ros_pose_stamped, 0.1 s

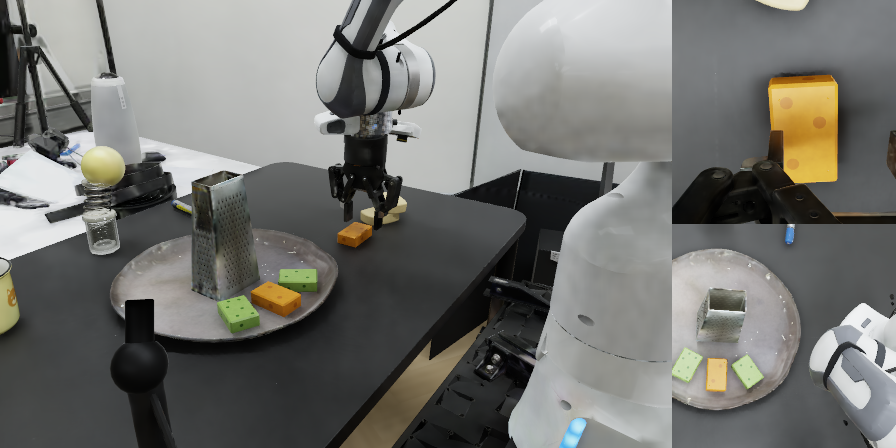R 457 -331 44, 1 -2 -100, -100 -1 -1, 61. Camera -17 438 427, 52 -75 -40, -82 -57 1
pose: {position: {x: 0.4572, y: -0.3312, z: 0.0437}, orientation: {x: 0.710, y: -0.704, z: 0.008, w: 0.004}}
gripper: {position: 0.0614}

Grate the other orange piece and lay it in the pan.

pose: {position: {x: 0.4625, y: -0.3334, z: 0.0372}, orientation: {x: 0.725, y: -0.689, z: 0.000, w: 0.003}}
gripper: {position: 0.0623}
